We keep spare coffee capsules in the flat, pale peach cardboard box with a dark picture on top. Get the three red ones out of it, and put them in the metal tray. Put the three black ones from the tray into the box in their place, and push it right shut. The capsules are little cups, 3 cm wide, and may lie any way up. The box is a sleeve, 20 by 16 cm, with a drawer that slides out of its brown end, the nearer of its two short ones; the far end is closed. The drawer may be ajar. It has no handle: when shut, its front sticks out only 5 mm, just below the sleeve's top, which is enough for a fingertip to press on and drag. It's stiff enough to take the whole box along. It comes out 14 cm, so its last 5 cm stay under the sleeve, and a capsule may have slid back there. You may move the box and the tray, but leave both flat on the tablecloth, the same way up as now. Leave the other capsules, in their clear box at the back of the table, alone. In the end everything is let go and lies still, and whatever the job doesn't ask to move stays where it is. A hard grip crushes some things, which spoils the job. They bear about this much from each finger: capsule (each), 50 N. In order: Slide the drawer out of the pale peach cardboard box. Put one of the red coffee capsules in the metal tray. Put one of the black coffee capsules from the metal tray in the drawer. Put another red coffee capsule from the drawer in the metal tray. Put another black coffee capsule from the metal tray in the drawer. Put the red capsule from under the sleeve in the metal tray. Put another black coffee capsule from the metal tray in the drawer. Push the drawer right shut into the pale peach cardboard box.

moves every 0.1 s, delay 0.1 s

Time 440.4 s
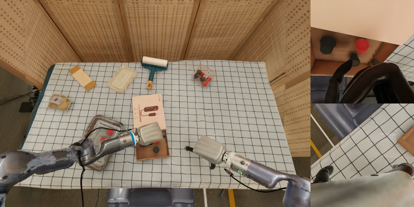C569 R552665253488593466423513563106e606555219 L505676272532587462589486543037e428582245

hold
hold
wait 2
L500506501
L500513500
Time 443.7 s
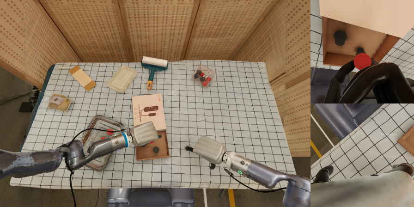C569 R552665253488593466423513563106e606555219 L498668271531588464588487545026e420574244

L463500491500495501490
L478500495500497500490
L478500494500497500490
L471499492500496500490
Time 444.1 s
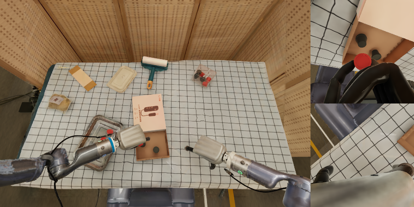C569 R552665253488593466423513563106e606555219 L487668268533588466586488550026e412572241

L462501490499495502490
L477500494
L478499494500498500490
L471499491500497500490
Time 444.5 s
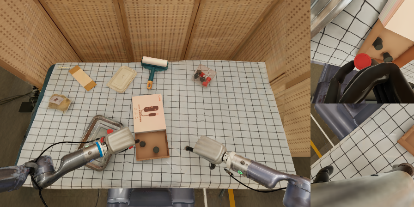C569 R552665253488593466423513563106e606555219 L475668265533588467583489554026e406570237

L463501490500495501490
L477500493500497501490
L477500493500497501490
L471499491500497500490
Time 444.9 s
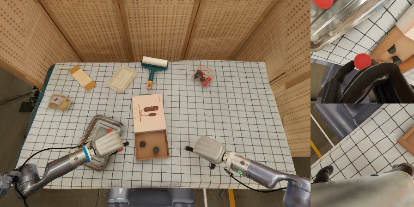C569 R552665253488593466423513563106e606555219 L464668262534589469581490558026e400569233

L463501490500496501490
L477500494
L478500493500497501490
L471499491500496501490
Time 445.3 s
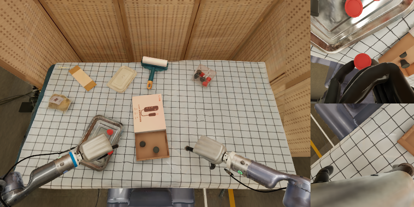C569 R552665253488593466423513563106e606555219 L453668258534589471578491562026e395568228

L463501490499495501490
L477500494
L481510494500497501490
L479517493500496501490
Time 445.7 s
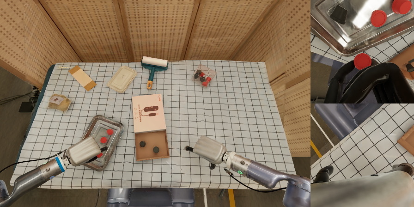C569 R552665253488593466423513563106e606555219 L442669256534590472575492566026e392568224

L482516492499496501490
L493516495
L498518498500498500490
L500517497500497500490
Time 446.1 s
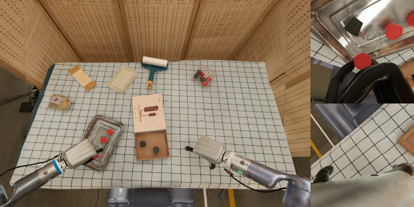C569 R552665253488593466423513563106e606555219 L436676254534590474572493569026e391573221

L500514498
L499511499
L500509499
L501507499
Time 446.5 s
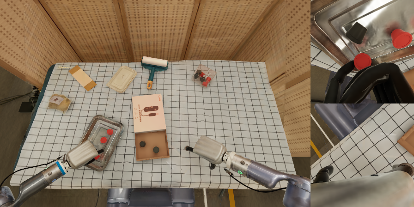C569 R552665253488593466423513563106e606555219 L435681254534590475570493571026e391579220

L502507499
L502507499
L502507498
L501505499
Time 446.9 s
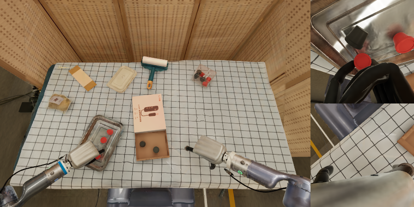C569 R552665253488593466423513563106e606555219 L435684254534590475570493571026e392582219

L501502499499499499521
L501500499499499500521
L501500499500500500512
L500500500500500500505
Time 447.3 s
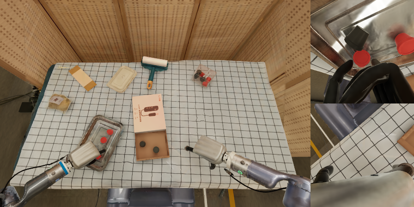C569 R552665253488593466423513563106e606555219 L435685253535590474570494571036e392583219

hold
hold
hold
hold
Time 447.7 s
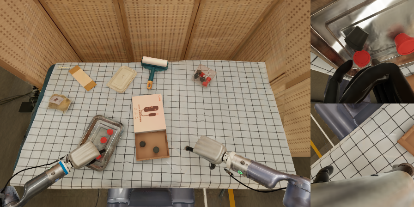C569 R552665253488593466423513563106e606555219 L435685253535590474570493571036e392582219

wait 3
L500493500
L500486500
L497486503503503502505
L496490503504505504505
L495492503505508505505
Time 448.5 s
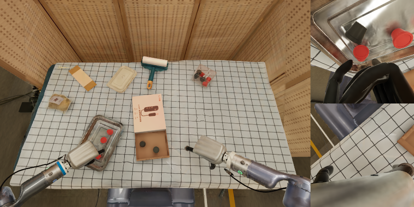C569 R552665253488593466423513563106e606555219 L435681253533591475571493570037e391579220

L493493505506509505500
L490494508508511507505
L488495509509513508505
L486497510509514508506
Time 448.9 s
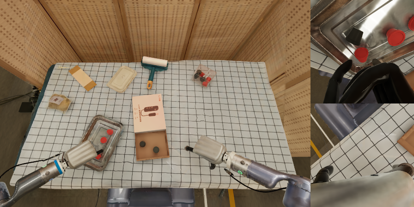C569 R552665253488593466423513563106e606555219 L433679256522595480581494559038e391576222

L486498510508513508505
L492499507506508505500
L494499505505507504505
L494500504504507504505
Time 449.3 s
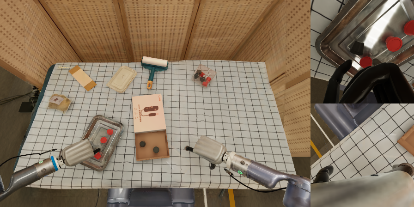C569 R552665253488593466423513563106e606555219 L428678259511599487589496546040e392575223

L494500504504507504505
L495499504504506503500
L497499503503504502500
L497500503503504502500
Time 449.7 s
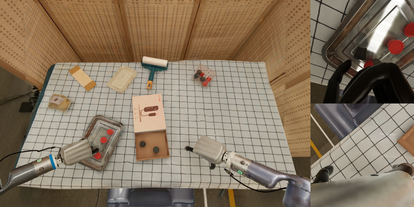C569 R552665253488593466423513563106e606555219 L425678261505600491592499538041e393575224

L495500503503505503500
L496500502502504503500
L499499501501502501500
hold
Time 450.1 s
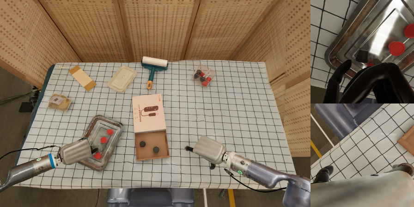C569 R552665253488593466423513563106e606555219 L424678262502600494594500534041e393576224

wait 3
L499508500
L499517500
L501521498
L502519499
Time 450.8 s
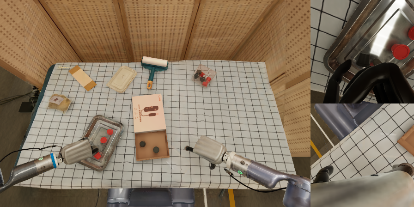C569 R552665253488593466423513563106e606555219 L423682262501600495594501533041e394580224

L502511499500501500465
L502503499500501500465
L501500500500500500486
L501500500500500500487
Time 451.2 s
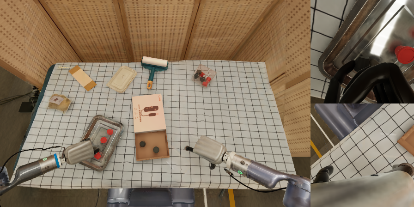C569 R552665253488593466423513563106e606555219 L424686262501600495595501533026e395584223

L500500501500500500487
L499490501
L500481500
L499478501
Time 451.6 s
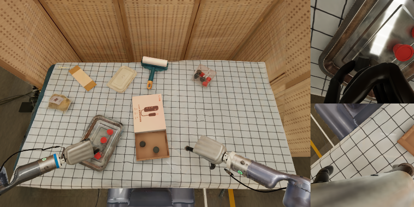C569 R552665253488593466423513563106e606555219 L424683262502600494595500533026e394582223

L499479501
L498487501
L498496501
hold
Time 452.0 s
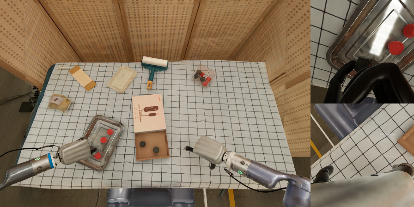C569 R552665253488593466423513563106e606555219 L424677262501600495594501533026e393574225

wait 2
L500490500
L500480500
L504479502501499500490
L509485501
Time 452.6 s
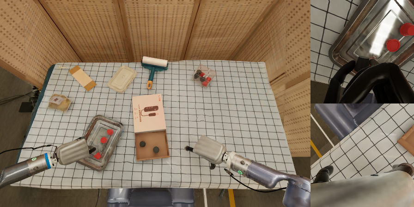C569 R552665253488593466423513563106e606555219 L425672262501600494594500533026e393569225

L522491503500497500490
L531495505500495500490
L526497504500496500490
L525499504500497500490
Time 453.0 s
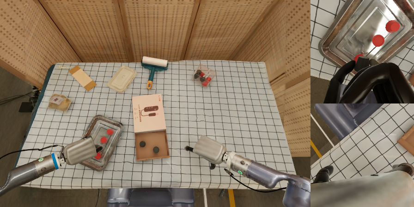C569 R552665253488593466423513563106e606555219 L434669262502600495593500537026e394564227

L531500505500496500490
L537500504500496500490
L523501502499497500490
L523500502499497499490
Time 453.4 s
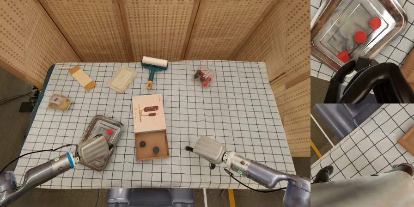C569 R552665253488593466423513563106e606555219 L446668264501600496591501541026e396563229

L530500504500496500490
L539500502499496498490
L524501501498497499490
L523501501499497499490
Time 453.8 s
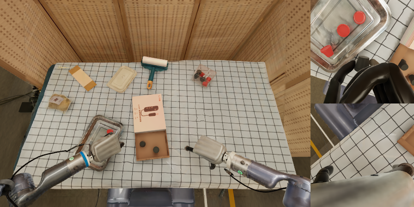C569 R552665253488593466423513563106e606555219 L457668266502600496589501545026e398566231

L530501503500496500490
L539500501498495499490
L525500500498497499490
L525500501499497498490
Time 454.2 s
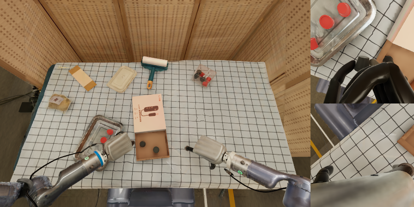C569 R552665253488593466423513563106e606555219 L469668267501600496587501549027e402570235

L530501503500496499490
L540499502499496499490
L524500501499497499490
L525500501499497499490
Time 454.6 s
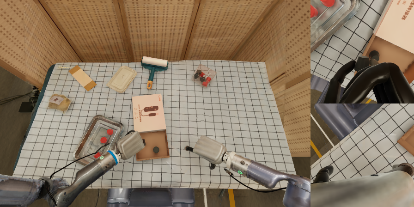C569 R552665253488593466423513563106e606555219 L480669268502600496585501553027e411575240

L530502503500496500490
L539500502500496499490
L523500501499497499490
L521509502499496499490
